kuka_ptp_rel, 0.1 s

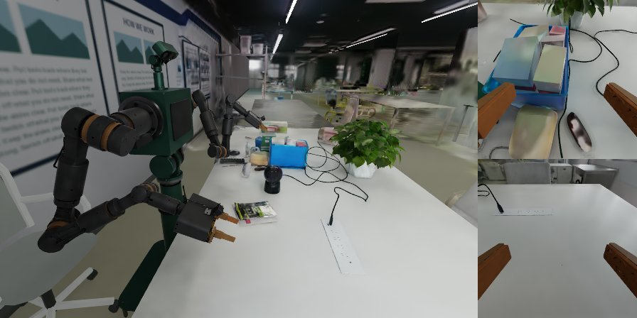R joints 69 -86 70 136 -27 -49 -157, 357 -434 151, 94 -1 -35, -1 -100 -1, 72. L joints -115 -117 103 -150 38 119 21, 460 430 249, 80 4 -60, 5 -100 -1, 72. Camera 429 -985 567, -9 94 -34, 100 10 0

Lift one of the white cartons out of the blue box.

L: PTP_REL {A1 -0.05, A2 3.81, A3 -0.61, A4 1.14, A5 -5.45, A6 0.35, A7 -3.18}
